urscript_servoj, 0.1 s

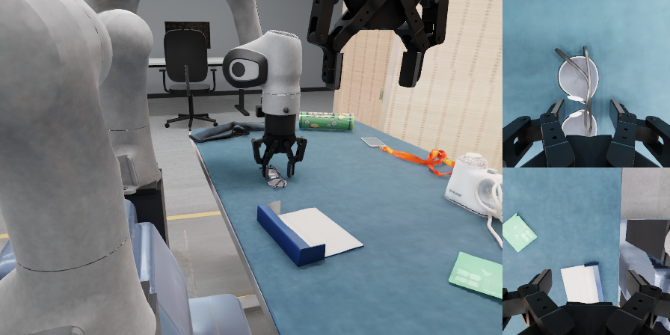R joints 1 -41 -1 -154 -1 113 44, 328 -251 301, -1 0 -100, -100 -2 1, 85. L joints 22 10 -28 -160 24 168 -162, 361 178 19, -1 0 -100, 100 -3 -1, 52. Camera 114 -600 353, 21 91 -37, 98 -22 0
servoj([0.0111, -0.7098, -0.0122, -2.6836, -0.0112, 1.9690, 0.7724]) # right
rq_move(0) # right
servoj([0.3874, 0.1828, -0.4818, -2.7886, 0.4255, 2.9295, -2.8227]) # left
rq_move(98) # left

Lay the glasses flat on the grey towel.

servoj([0.3464, 0.2058, -0.4321, -2.7821, 0.4631, 2.9467, -2.8521]) # left
